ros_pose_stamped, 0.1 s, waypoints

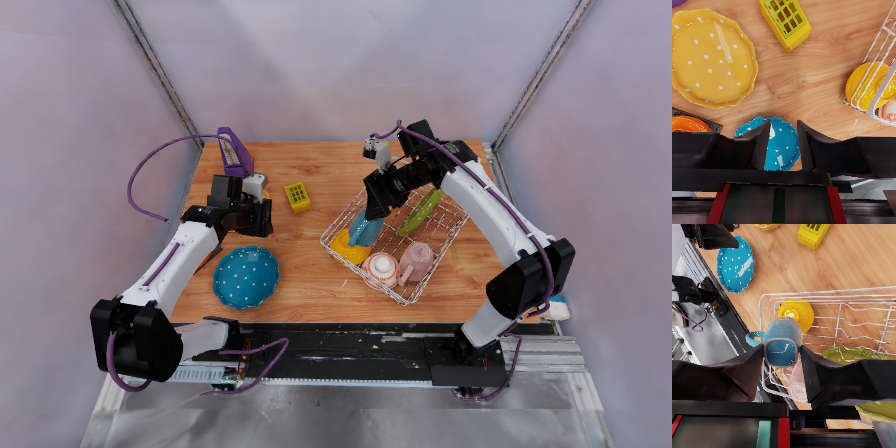R 300 -66 231, 12 66 -74, 77 -53 -35, 59. L 298 236 136, 55 -24 -80, -25 -96 12, 42. Camera -113 11 855, 51 3 -86, 2 -100 -2
right_pose: {position: {x: 0.2995, y: -0.0664, z: 0.2305}, orientation: {x: -0.852, y: -0.379, z: -0.205, w: 0.299}}
right_gripper: {position: 0.0593}
left_pose: {position: {x: 0.2984, y: 0.2359, z: 0.1360}, orientation: {x: 0.942, y: -0.101, z: 0.305, w: 0.097}}
left_gripper: {position: 0.0421}

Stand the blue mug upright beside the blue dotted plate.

right_pose: {position: {x: 0.2958, y: -0.0436, z: 0.2610}, orientation: {x: -0.823, y: -0.324, z: -0.241, w: 0.400}}
right_gripper: {position: 0.0184}
left_pose: {position: {x: 0.2849, y: 0.2202, z: 0.1537}, orientation: {x: 0.928, y: -0.070, z: 0.318, w: 0.184}}
left_gripper: {position: 0.0422}
